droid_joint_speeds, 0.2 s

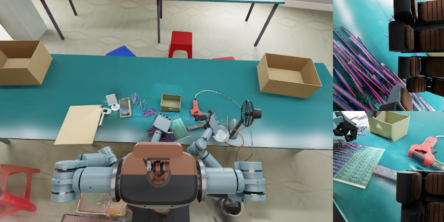R joints 107 -102 46 87 -61 -86 -66, 468 -273 122, 31 75 -58, -46 65 61, 144, tips -79 -43 124, -125 -203 92, -100 -217 86, -14 -82 62, 5 -92 53. L joints -112 -111 -40 33 -57 42 -108, 479 -13 23, 19 30 -93, 98 0 20, 0, tips -72 86 96, -67 102 100, -38 88 77, -12 83 62, 8 92 54. Camera -156 -18 1219, 53 -1 -85, 0 -100 2

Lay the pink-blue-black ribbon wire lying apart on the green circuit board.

[0.00, 0.00, 0.00, 0.00, 0.00, 0.00, 0.00, 0.00, 0.000, 0.000, 0.000, 0.000, 0.000, 0.000, 0.000, 0.000, 0.000, 0.000, 0.000, 0.000, 0.000, 0.000, 0.000, -0.05, 0.13, 0.04, 0.16, -0.06, -0.23, -0.03, 1.00, 0.000, 0.000, 0.000, 0.000, 0.000, 0.000, 0.000, 0.000, 0.000, 0.000, 0.000, 0.000, 0.000, 0.000, 0.000]
